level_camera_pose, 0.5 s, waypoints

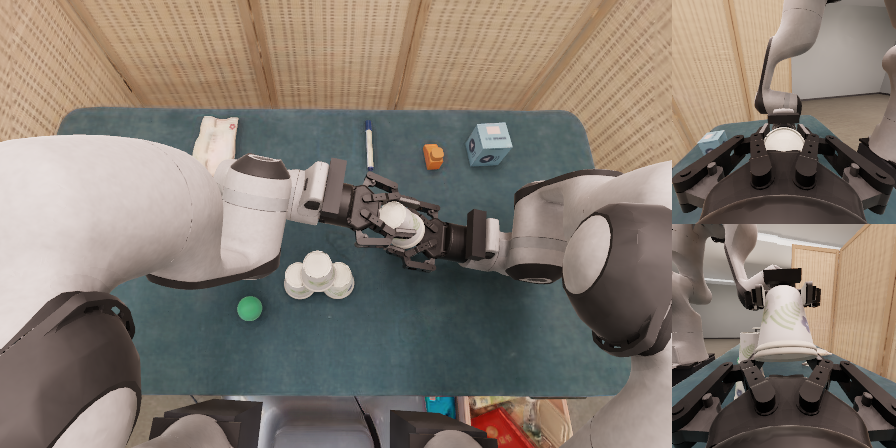R 121 695 254, -98 -13 15, 16 -3 99, 66. L 138 613 247, 98 13 -15, -16 6 -99, 45. Camera 835, 2 93 36, 100 -2 0
R530674313402487515516497599066 L535653312598513485484506401045

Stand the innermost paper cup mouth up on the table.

R532676313402487515516497599067 L529644312
